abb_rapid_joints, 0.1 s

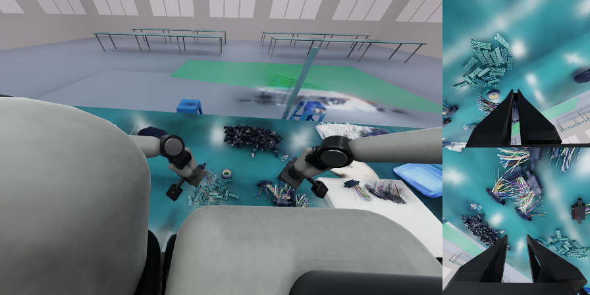R joints -92 65 -114 -123 -106 -38 -20, 338 -210 187, 35 -4 -94, -70 65 -29, 35. L joints -60 71 -84 -130 -88 -46 -46, 338 185 156, 28 10 -96, 49 84 23, 7. Torso joints 640. Base. Camera 61 62 650, 69 0 -73, 2 -100 1
T_ROB_R: MoveAbsJ [-91.8,65.0,-113.6,-123.3,-105.8,-38.1,-20.3], vmax, fine, tool0;
T_ROB_R: g_MoveTo 34.9;
T_ROB_L: MoveAbsJ [-59.9,70.9,-84.2,-130.5,-88.4,-46.2,-45.9], vmax, fine, tool0;
T_ROB_L: g_MoveTo 7.4;
Set_torso [640.0];
Set_base [0.0,0.0,0.0];

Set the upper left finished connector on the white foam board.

T_ROB_R: MoveAbsJ [-92.9,61.8,-114.4,-125.5,-111.0,-38.5,-19.0], vmax, fine, tool0;
T_ROB_R: g_MoveTo 36.2;
T_ROB_L: MoveAbsJ [-60.6,66.2,-84.5,-131.8,-96.9,-52.3,-41.2], vmax, fine, tool0;
T_ROB_L: g_MoveTo 0.0;
